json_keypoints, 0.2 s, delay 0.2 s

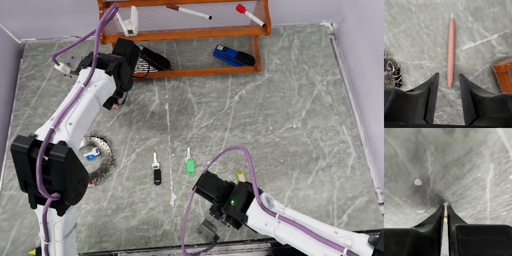R 184 -121 13, 2 0 -100, 62 78 2, 7. L 490 248 66, 26 66 -71, 92 -39 -2, 36. Camera 147 -5 748, 31 -1 -95, -7 -100 -1
{"right": {"points": [181.4, -121.8, 132.5, 176.1, -132.0, 12.3, 192.7, -111.0, 12.8]}, "left": {"points": [458.3, 169.1, 150.8, 515.4, 237.1, 65.4, 463.9, 258.8, 66.5]}}

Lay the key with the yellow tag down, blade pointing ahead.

{"right": {"points": [179.6, -124.7, 155.2, 173.0, -133.4, 35.2, 185.6, -117.8, 35.1]}, "left": {"points": [458.2, 169.1, 152.2, 515.6, 237.1, 67.0, 464.0, 258.7, 67.8]}}
